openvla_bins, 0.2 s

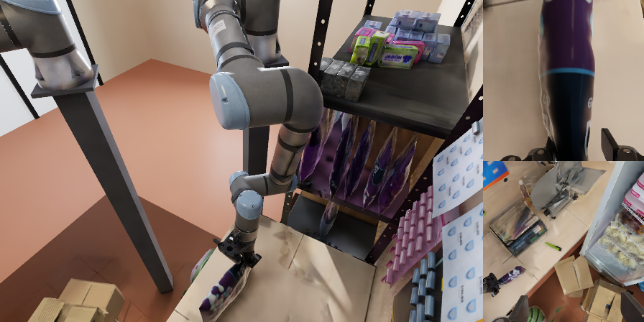R -483 -285 263, 13 94 30, -96 19 -19, 88. L -3 366 963, -9 80 60, -78 -43 45, 47. Camera 1064, 0 -72 -69

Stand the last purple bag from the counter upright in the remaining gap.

128 128 128 128 128 128 255 128 128 128 128 128 128 18
